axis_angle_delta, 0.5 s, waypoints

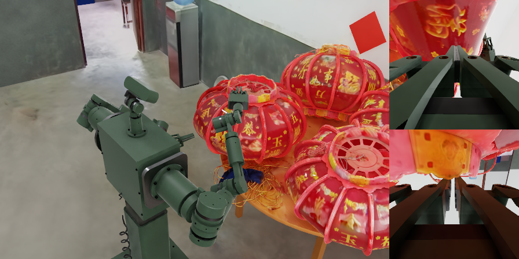R 732 160 430, 71 70 -13, -70 71 0, 5. L 505 265 178, 77 -52 36, -36 12 93, 0. Base. Head 0 34. Camera -453 -985 1298, 51 65 -56, 79 -62 0

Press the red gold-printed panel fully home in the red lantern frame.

right position: 0.0 0.0 0.0; gripper: 0.6
left position: 0.1 0.1 2.0; rotation: -0.07 -0.73 -0.68 0.6
base: 0.0 0.0 0.0
head: 0.1 0.0
